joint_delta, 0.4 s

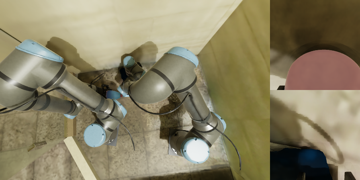R joints -37 -139 -104 -25 91 115, 466 151 21, 0 0 -100, -88 -47 0, 50. L joints -30 -126 -147 -27 73 -29, 279 307 38, 3 -54 -84, 100 6 0, 87. Camera 101 11 1059, 24 9 -97, 13 -99 -6

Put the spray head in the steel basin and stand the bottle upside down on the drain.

R500498502500500497450 L500495501500498501454
